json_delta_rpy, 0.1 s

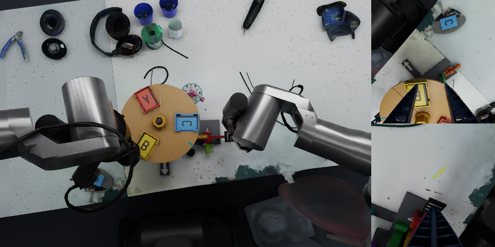R 319 -206 78, 0 1 -100, -90 -43 0, 0. L 305 96 194, -10 8 -99, 66 75 -1, 47. Camera 241 -57 859, 17 -2 -99, -11 -99 0

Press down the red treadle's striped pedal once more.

{"right": {"position": {"x": 0.4, "y": -1.9, "z": -6.6}}, "left": {"position": {"x": 0.6, "y": -3.9, "z": 1.2}, "rotation": {"roll": 0.3, "pitch": 0.1, "yaw": 1.7}, "grip": 0.46}}
